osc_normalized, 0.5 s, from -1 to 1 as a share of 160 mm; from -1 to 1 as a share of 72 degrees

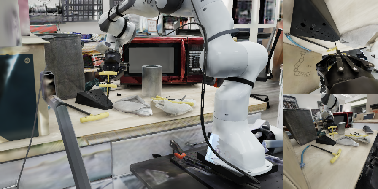R 550 210 102, -58 40 -71, -57 -82 1, 3. Camera -737 744 415, 85 -47 -25, -48 -88 0

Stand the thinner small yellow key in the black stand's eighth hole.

[-0.001, 0.047, -0.070, 0.003, 0.000, 0.006, 1.00]
